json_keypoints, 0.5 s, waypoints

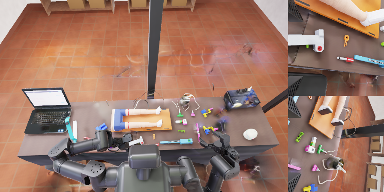R 266 -448 251, 75 33 -57, 38 -92 -2, 108. L 267 58 68, 19 -53 -82, -97 -21 -9, 108. Camera -82 -1 1339, 53 -2 -84, -4 -100 0
{"right": {"points": [175.9, -487.0, 320.0, 241.7, -388.9, 252.5, 290.7, -506.9, 249.8]}, "left": {"points": [244.2, 121.9, 167.2, 205.2, 44.5, 62.5, 329.5, 71.8, 74.0]}}

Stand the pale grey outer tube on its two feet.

{"left": {"points": [251.2, 146.3, 159.7, 219.3, 74.7, 48.7, 341.2, 109.7, 64.6]}}
